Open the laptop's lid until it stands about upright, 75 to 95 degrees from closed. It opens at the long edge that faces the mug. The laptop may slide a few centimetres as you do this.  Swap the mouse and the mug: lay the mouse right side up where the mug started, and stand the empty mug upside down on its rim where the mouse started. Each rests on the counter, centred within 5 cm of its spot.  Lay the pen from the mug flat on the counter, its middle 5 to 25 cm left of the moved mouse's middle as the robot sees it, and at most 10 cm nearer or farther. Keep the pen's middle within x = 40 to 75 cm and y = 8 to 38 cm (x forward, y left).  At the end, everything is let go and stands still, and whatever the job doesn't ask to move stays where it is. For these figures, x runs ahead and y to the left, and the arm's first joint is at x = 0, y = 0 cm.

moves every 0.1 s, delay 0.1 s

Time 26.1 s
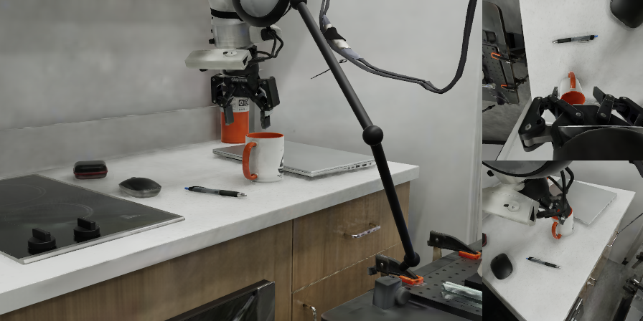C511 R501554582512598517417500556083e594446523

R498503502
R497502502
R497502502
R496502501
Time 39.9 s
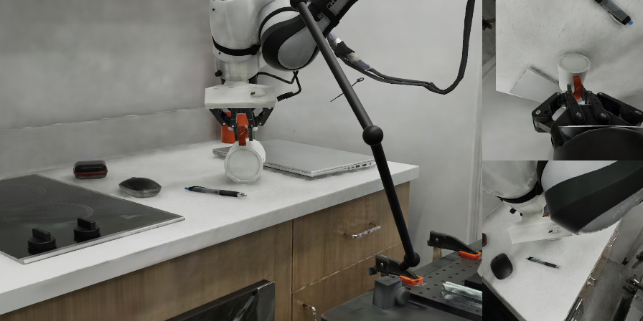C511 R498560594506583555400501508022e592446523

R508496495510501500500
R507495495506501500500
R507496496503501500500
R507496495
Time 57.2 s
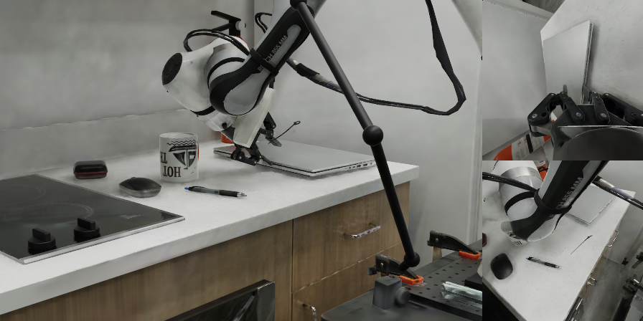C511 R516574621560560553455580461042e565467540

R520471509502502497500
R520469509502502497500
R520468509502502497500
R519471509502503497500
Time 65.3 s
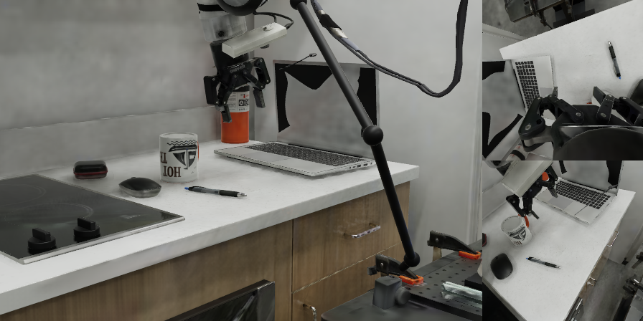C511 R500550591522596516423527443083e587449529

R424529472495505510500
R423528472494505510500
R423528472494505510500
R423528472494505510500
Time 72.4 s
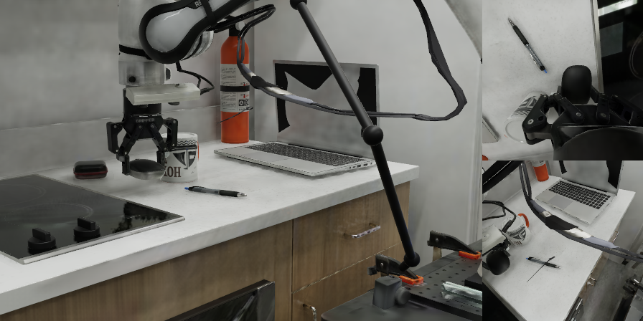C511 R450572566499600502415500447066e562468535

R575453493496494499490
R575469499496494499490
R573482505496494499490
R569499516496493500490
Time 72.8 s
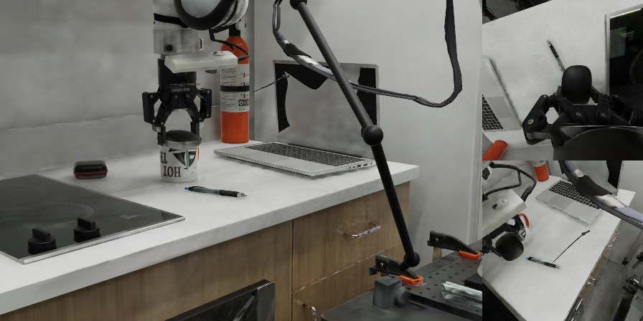C511 R469559568501600503417503444066e577455530

R564511524496493501490
R559522533497493502490
R556528539497493502490
R553531541497493503490
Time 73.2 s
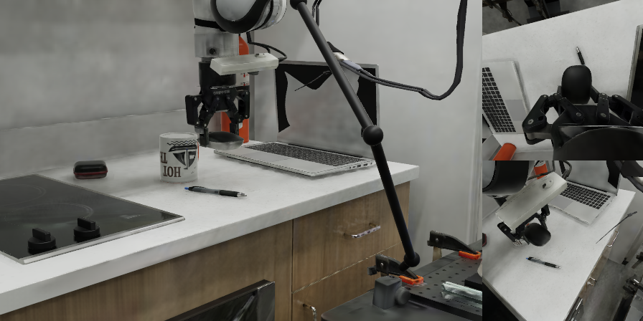C511 R489563577503600502420504440066e587449529

R551531542497494503490
R543531537497494503490
R536531531498495503490
R519530518498496503490
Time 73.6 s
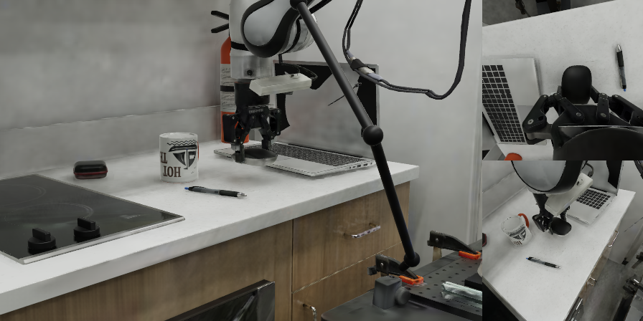C511 R504573590503600502423503437066e590449532

R505531508498497503490
R495525501498497503490
R491520500498497503490
R490511501498498502490
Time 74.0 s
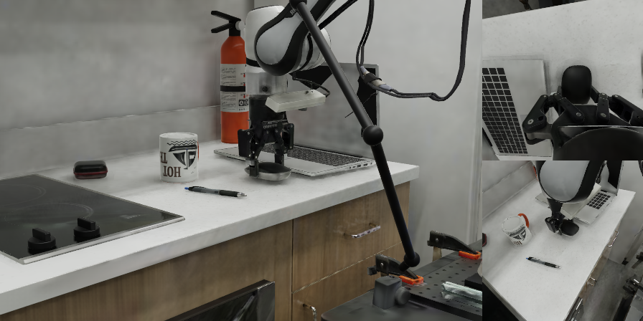C511 R511581594502600502424503435066e590450534

R490505502498498502490
R490502502498498502490
R490502502498498502490
R490502502498498502490
R490502502498498502490
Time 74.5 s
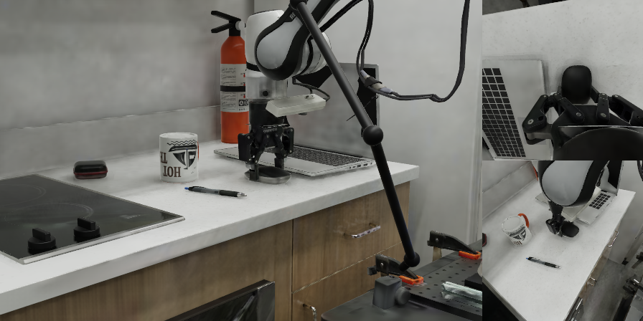C511 R511583594502600501424503435066e589450535

R490502502
R491502502
R494502502
R497502501
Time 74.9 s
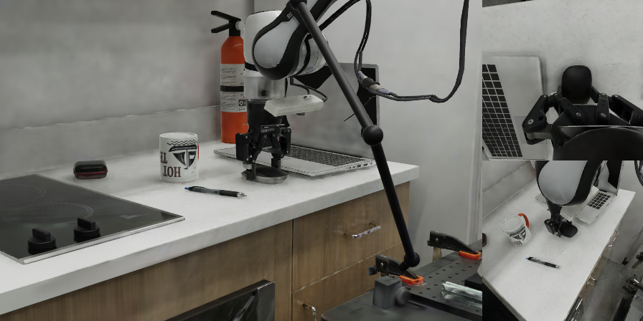C511 R509584594500600500425501433066e588451536

hold
R501502499
R502502499
R502502499
R502502499500500500516
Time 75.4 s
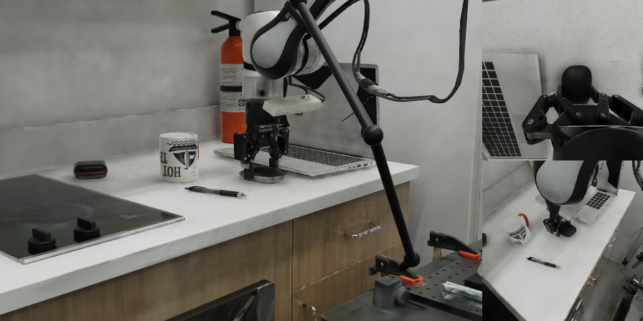C511 R508584595500600500425500433066e588451536

R502501499500500500516
R502494499500500500516
R502486499500500500511
R501463500
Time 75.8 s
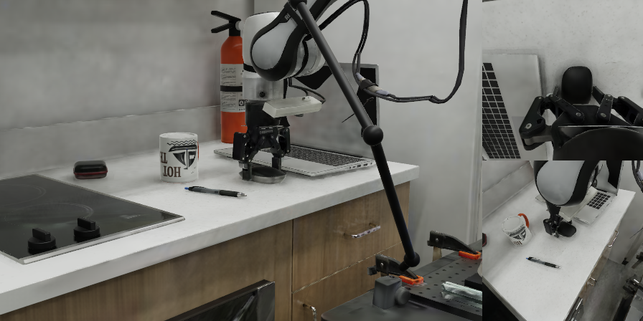C511 R508584594500600499425500433081e588451536

R501442499
R503425498
R505415497
R507421495
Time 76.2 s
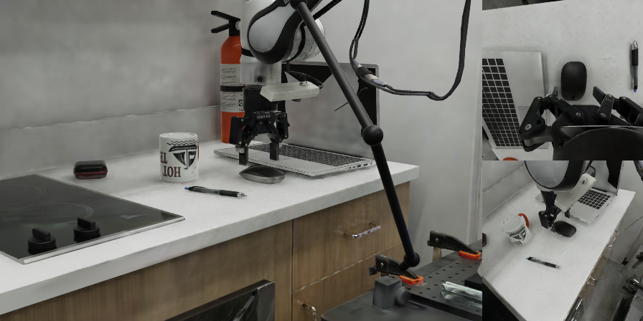C511 R507574596500600499425499433082e591449534

R508431495
R509450494
R508464495
R508477496
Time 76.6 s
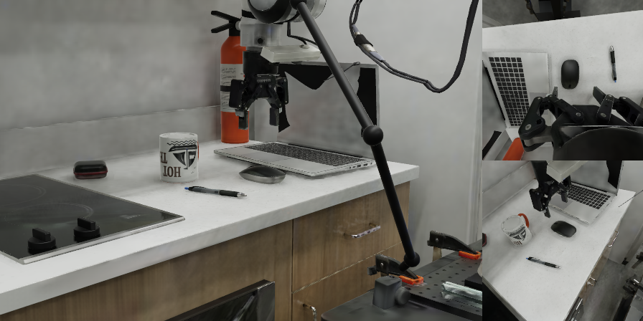C511 R507556595499600500426499433082e597446528

R507484496
R507488496
R507488496
R507488496
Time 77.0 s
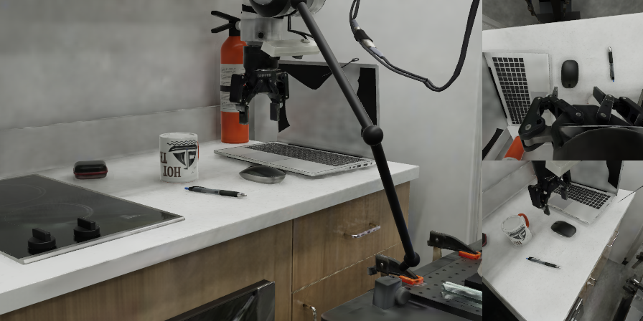C511 R507555595499600500426499433082e598445527

R507488496
R506489497
R504491498
R503494498
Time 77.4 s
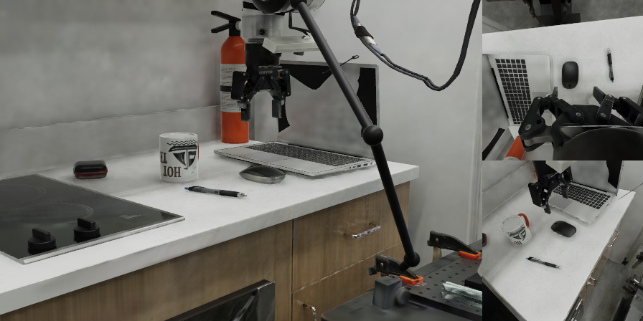C511 R508552595500600500426500433082e598445526

R502499499
R501502499
R500504500
R500504500
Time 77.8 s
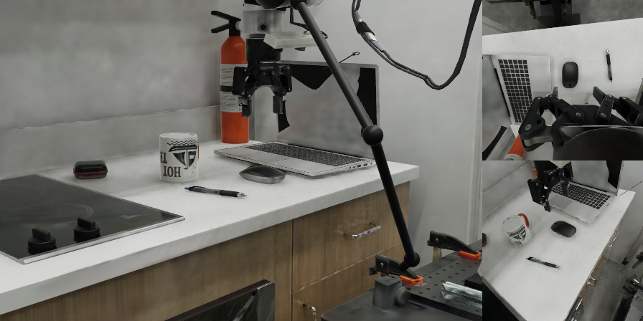C511 R509551594500600500426500433082e599445525

R500503500
R500503500
R499502501
R499501501
R498501501
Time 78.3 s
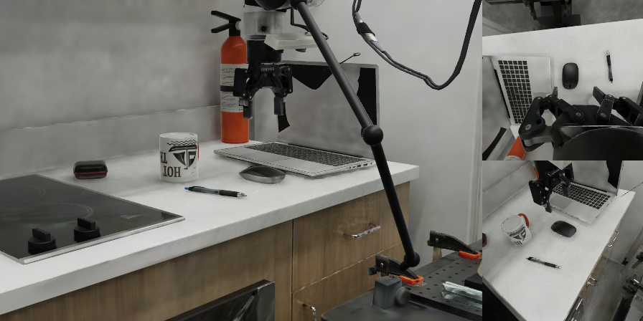C511 R509551594500600500426500433082e599445525

R498501501
R498501501
R498501501
R498501501
R498501501
R498501501
R498501501
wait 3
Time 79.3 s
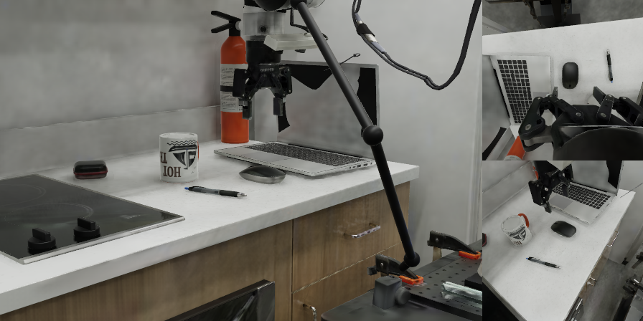C511 R509552594500600500426500433082e599445526

hold
hold
hold
hold
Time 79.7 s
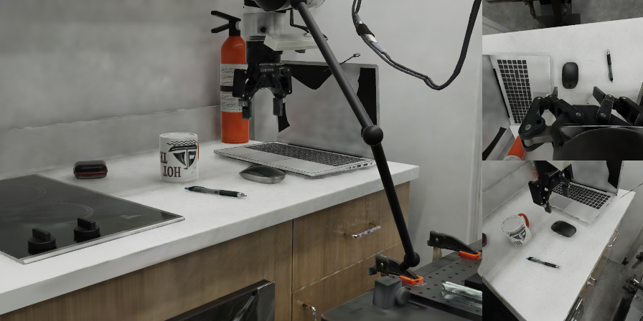C511 R509552594500600500426500433082e599445526

hold
hold
hold
hold
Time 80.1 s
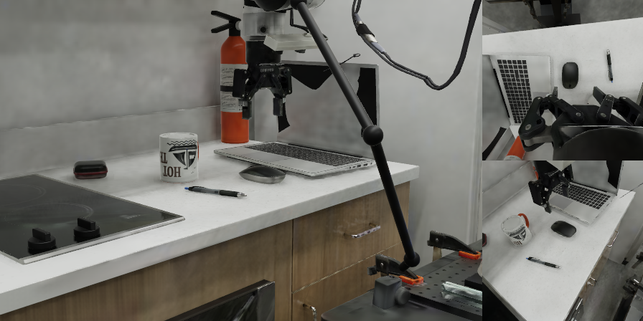C511 R509552594500600500426500433082e599445526

hold
hold
hold
hold
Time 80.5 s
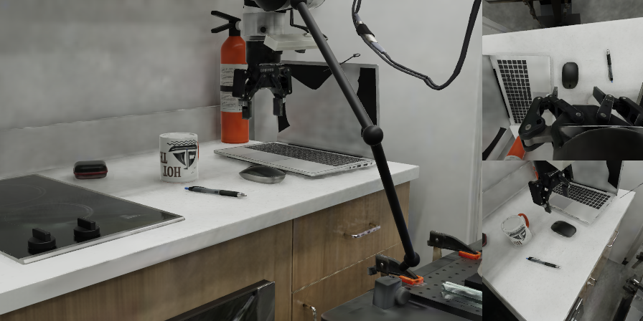C511 R509552594500600500425500433082e599445526

done
